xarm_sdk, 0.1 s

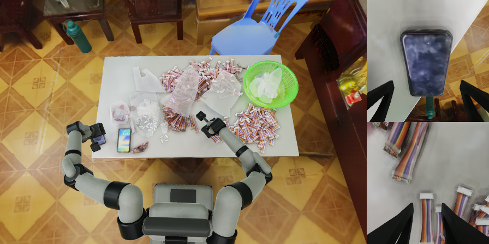R 464 -139 39, 17 16 -97, 72 -70 1, 36. L 415 509 47, 16 9 -98, -43 90 1, 89. Camera 67 -21 1280, 33 2 -94, 3 -100 -1
right.set_servo_cartesian([463.6, -139.0, 39.0, 179.7, -13.6, 45.9])
right.set_gripper_position(344)
left.set_servo_cartesian([414.5, 509.3, 47.4, 179.5, 10.7, -154.8])
left.set_gripper_position(845)

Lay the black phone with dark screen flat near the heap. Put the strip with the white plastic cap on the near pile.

right.set_servo_cartesian([463.6, -136.4, 30.9, 180.4, -13.7, 46.2])
right.set_gripper_position(350)
left.set_servo_cartesian([418.0, 504.6, 36.2, 179.6, 10.2, -154.5])
